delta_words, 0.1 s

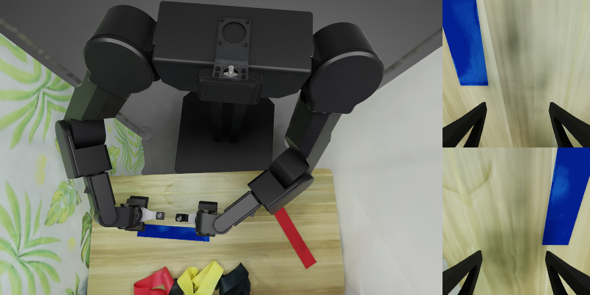R -301 957 -68, 0 100 0, -7 0 -100, 73. L -51 957 -86, 0 100 -1, 7 1 100, 73. Base. Camera 1028, 0 98 19, 100 0 0

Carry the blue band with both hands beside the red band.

R right 0 tipaway 0 open 1 L tipaway 0 open 1 B510500500
